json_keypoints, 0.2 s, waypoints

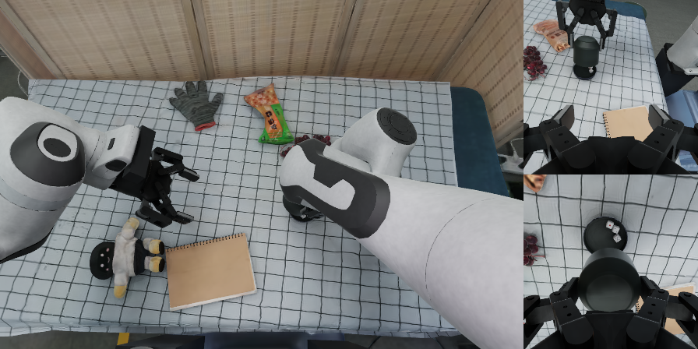R 410 -109 135, -1 30 -95, -100 -3 0, 67. L 357 127 247, -11 -72 -69, -99 -2 17, 85. Camera 154 -18 874, 38 1 -93, 4 -100 0
{"right": {"points": [411.1, -144.4, 249.9, 453.1, -107.4, 135.3, 366.4, -110.2, 135.5]}, "left": {"points": [369.4, 213.2, 329.1, 305.1, 125.8, 255.7, 408.5, 127.7, 237.8]}}

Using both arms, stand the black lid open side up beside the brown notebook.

{"right": {"points": [404.6, -179.3, 253.3, 424.0, -104.8, 158.4, 377.4, -107.2, 158.5]}, "left": {"points": [369.2, 197.2, 272.5, 311.8, 89.7, 224.5, 415.5, 92.6, 208.7]}}
